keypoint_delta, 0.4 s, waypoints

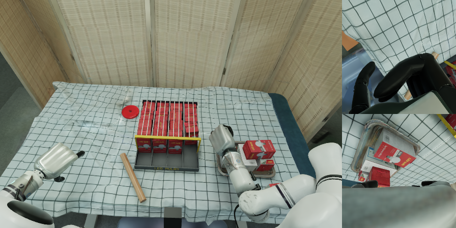R 236 660 441, 45 82 36, -55 -7 83, 76, tips -15 80 132, -25 146 140, -30 84 91, -39 83 66, -55 82 58. L -341 659 329, 7 98 21, 50 -22 84, 86, tips 2 73 138, 14 149 148, 20 81 84, 34 84 73, 49 86 63. Camera 827, 1 75 66, 100 -2 0

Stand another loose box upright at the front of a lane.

R577498542478507410547514467t500497502i500503500r500500500 L500500500502499504497501497t500500500i500500500
